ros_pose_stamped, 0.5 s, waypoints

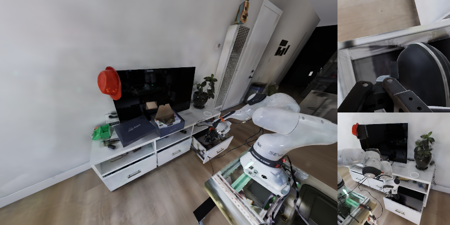R 456 -208 322, 26 41 -87, 95 -26 16, 63. Camera -24 638 1242, 73 -42 -54, -49 -87 2
pose: {position: {x: 0.4561, y: -0.2082, z: 0.3224}, orientation: {x: -0.758, y: -0.602, z: -0.238, w: 0.085}}
gripper: {position: 0.0630}

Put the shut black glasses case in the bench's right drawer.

pose: {position: {x: 0.4735, y: -0.2167, z: 0.2500}, orientation: {x: -0.750, y: -0.607, z: -0.255, w: 0.060}}
gripper: {position: 0.0232}
